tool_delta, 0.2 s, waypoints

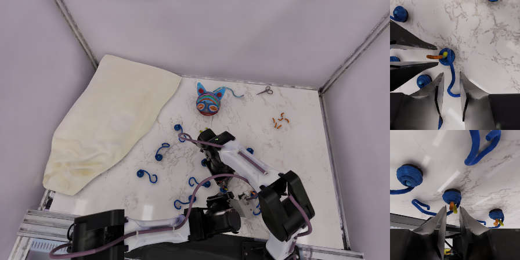R 113 818 172, 6 99 -13, 88 1 47, 18. L 109 812 117, 52 63 58, 45 38 -81, 22. Camera 864, 1 90 44, 100 -1 0

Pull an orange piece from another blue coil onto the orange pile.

R503499508499501502501 L492503509500499500499
